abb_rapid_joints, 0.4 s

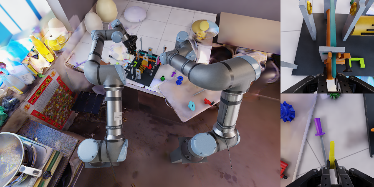R joints -75 -119 -95 -50 83 -122, 678 -301 72, 13 -9 -99, 69 72 2, 13. L joints -91 -154 -34 -94 64 119, 808 41 48, -21 -43 -88, -89 46 -1, 18. Camera -122 18 1068, 47 0 -89, -4 -100 -2
T_ROB_R: MoveAbsJ [-74.9,-119.2,-94.7,-50.5,82.9,-121.9], vmax, fine, tool0;
T_ROB_R: g_MoveTo 12.9;
T_ROB_L: MoveAbsJ [-91.2,-153.9,-34.5,-94.2,64.4,118.8], vmax, fine, tool0;
T_ROB_L: g_MoveTo 18.2;

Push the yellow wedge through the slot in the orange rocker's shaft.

T_ROB_R: MoveAbsJ [-71.4,-124.5,-86.9,-51.1,82.6,-134.6], vmax, fine, tool0;
T_ROB_R: g_MoveTo 0.3;
T_ROB_L: g_MoveTo 0.0;
